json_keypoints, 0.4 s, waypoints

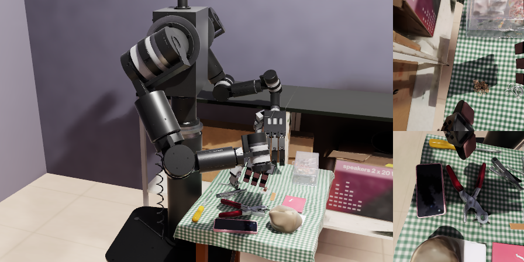R 341 -228 118, -84 41 -37, 54 47 -70, 117, tips -36 85 168, 63 209 226, 58 236 201, 56 254 168. L 420 260 121, -75 -22 -63, -65 41 63, 117, tips -32 -93 163, 49 -217 211, 47 -242 185, 41 -259 153. Base. Camera 457 -1821 945, -18 92 -34, 98 19 0
{"right": {"points": [441.2, -276.9, 161.8, 304.1, -260.3, 165.3, 377.9, -195.4, 69.9], "thumb": [-35.9, 84.5, 167.8], "index": [63.1, 209.0, 226.0], "middle": [58.4, 236.5, 201.3], "ring": [56.2, 254.4, 168.3]}, "left": {"points": [509.5, 287.0, 196.6, 375.2, 288.6, 164.7, 464.7, 232.0, 78.1], "thumb": [-32.4, -92.6, 162.5], "index": [49.2, -217.1, 211.5], "middle": [47.3, -242.1, 184.8], "ring": [41.3, -259.4, 152.6]}, "base": [0.0, 0.0, 0.000]}

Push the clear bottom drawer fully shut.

{"done": true}
